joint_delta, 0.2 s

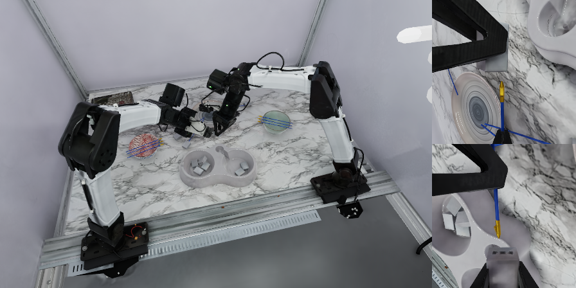R joints 47 126 110 -64 -22 9, 273 -13 103, -15 38 -91, 61 -69 -39, 23. L joints -39 108 72 -18 24 95, 322 51 95, 17 -65 -74, -55 56 -62, 1. Camera -263 151 768, 58 -16 -80, -27 -96 0

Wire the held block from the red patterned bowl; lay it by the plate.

R500502503494497498486 L499499499514507501499
